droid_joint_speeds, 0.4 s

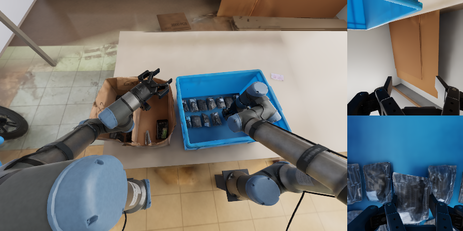R joints -73 -90 -131 -49 90 191, 422 -358 66, 0 0 -100, -9 100 0, 51. L joints -84 -99 -132 51 35 -181, 508 57 377, 67 -74 0, 74 67 0, 75. Camera 117 64 831, 39 -7 -92, -7 -100 4

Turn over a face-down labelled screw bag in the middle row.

[-0.01, -0.17, -0.08, 0.25, 0.00, -0.02, 0.88, 0.00, 0.00, 0.00, 0.00, 0.00, 0.00, 0.15]
